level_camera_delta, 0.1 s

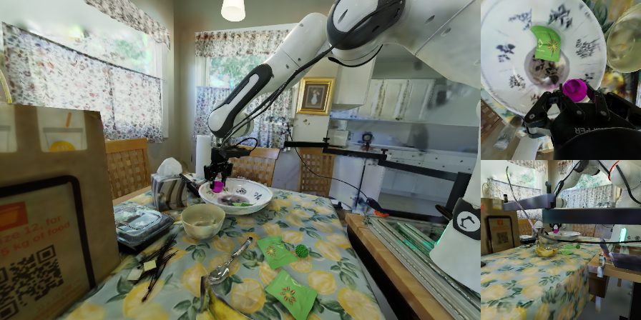R -77 270 691, -2 100 0, -68 -1 -73, 59. Camera 370, 2 21 98, 100 -8 0

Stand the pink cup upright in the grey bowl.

R507479446500500498460
